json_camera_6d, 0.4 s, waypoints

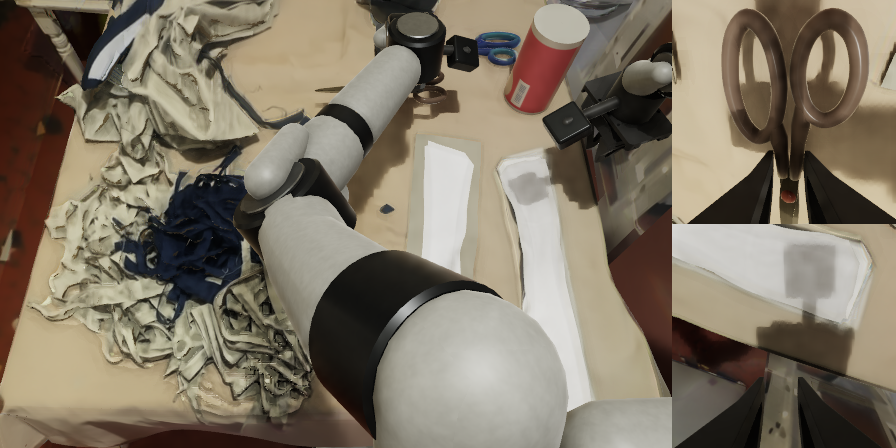R 354 -101 776, -1 47 88, -35 -83 43, 21. L 92 -217 895, 2 21 98, 3 98 -21, 19. Camera 755, 2 -47 -89
{"right": {"position": [0.354, -0.101, 0.776], "rotation": [-0.936, 0.306, -0.177, -0.353, -0.830, 0.433], "gripper": 0.021}, "left": {"position": [0.092, -0.217, 0.895], "rotation": [1.000, -0.029, -0.010, 0.026, 0.977, -0.212], "gripper": 0.019}}

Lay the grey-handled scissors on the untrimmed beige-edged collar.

{"right": {"position": [0.354, -0.101, 0.776], "rotation": [-0.935, 0.306, -0.177, -0.353, -0.830, 0.432], "gripper": 0.022}, "left": {"position": [0.102, -0.153, 0.859], "rotation": [0.904, 0.368, -0.217, -0.408, 0.894, -0.184], "gripper": 0.015}}
